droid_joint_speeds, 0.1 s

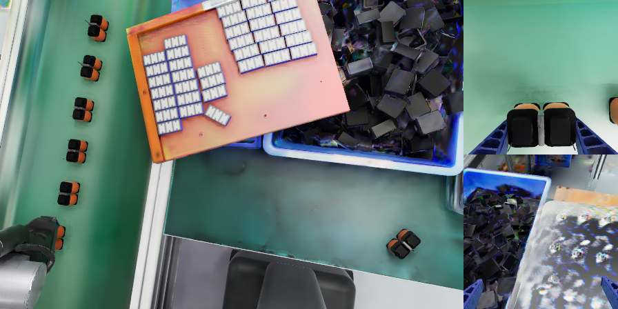R joints -18 -47 -29 -131 -61 90 -81, 442 -321 329, 80 22 -56, 26 -97 -2, 103. L joints 35 43 20 -127 28 88 -3, 106 534 43, 0 43 -90, 100 0 -1, 55. Camera 300 38 700, 7 18 -98, 14 -98 -17

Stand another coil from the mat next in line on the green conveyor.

[0.00, 0.00, 0.00, 0.00, 0.00, 0.00, 0.00, 0.00, -0.05, -0.05, -0.13, 0.14, -0.12, -0.12, 0.00, 0.59]
